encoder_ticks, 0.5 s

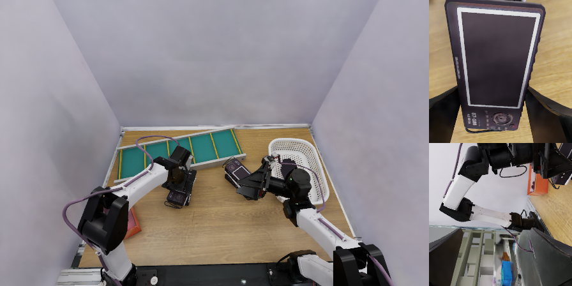R joints 5 68 26 42 -63 83, 248 -113 246, 37 93 1, 11 -3 -99, 86. L joints -29 106 76 -43 -4 -11, 333 129 65, 29 -8 -95, -30 -95 -1, 77. Camera -66 -8 887, 62 -3 -78, -5 -100 -1
2103,2822,2343,2530,1330,2994,86,1722,3256,2917,1563,2006,1925,77

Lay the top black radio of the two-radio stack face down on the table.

2103,2822,2343,2530,1330,2994,86,1778,3053,2871,1641,2261,1722,60
